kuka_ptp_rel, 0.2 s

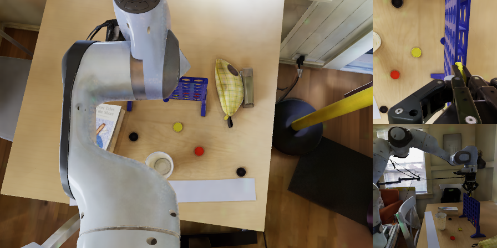R joints 37 29 -35 -91 17 114 97, 666 97 266, -2 0 -100, 99 -14 -2, 6. Camera 420 41 968, 16 -1 -99, -6 -100 0

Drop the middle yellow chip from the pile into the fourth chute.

PTP_REL {A1 0.01, A2 -0.01, A3 -0.01, A4 -0.07, A5 0.01, A6 0.08, A7 -0.01}
GRIP(0.3)
